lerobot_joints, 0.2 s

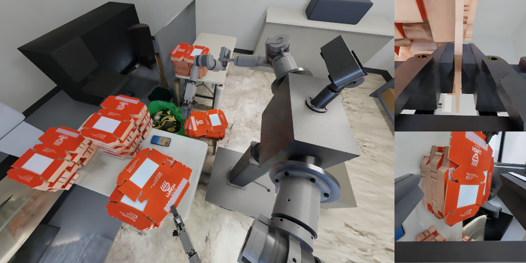R joints 156 -57 -123 -99 -87 -77 70, 451 -50 396, -1 78 -62, -1 62 78, 72. L joints 101 45 -26 -77 -51 -69 -77, 370 420 183, 73 -69 -1, 0 -1 100, 6. Camera 230 406 1051, 16 -50 -85, -96 -29 0
{"right_j1.pos": 155.6, "right_j2.pos": -56.9, "right_j3.pos": -123.4, "right_j4.pos": -98.6, "right_j5.pos": -87.3, "right_j6.pos": -76.5, "right_j7.pos": 70.4, "right_grip.pos": 97, "left_j1.pos": 100.8, "left_j2.pos": 45.4, "left_j3.pos": -26.3, "left_j4.pos": -76.6, "left_j5.pos": -51.3, "left_j6.pos": -68.7, "left_j7.pos": -77.1, "left_grip.pos": 8}

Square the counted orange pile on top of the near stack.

{"right_j1.pos": 155.6, "right_j2.pos": -56.9, "right_j3.pos": -123.4, "right_j4.pos": -98.6, "right_j5.pos": -87.3, "right_j6.pos": -76.5, "right_j7.pos": 70.4, "right_grip.pos": 100, "left_j1.pos": 105.8, "left_j2.pos": 45.9, "left_j3.pos": -30.1, "left_j4.pos": -86.4, "left_j5.pos": -56.8, "left_j6.pos": -63.6, "left_j7.pos": -67.8, "left_grip.pos": 0}
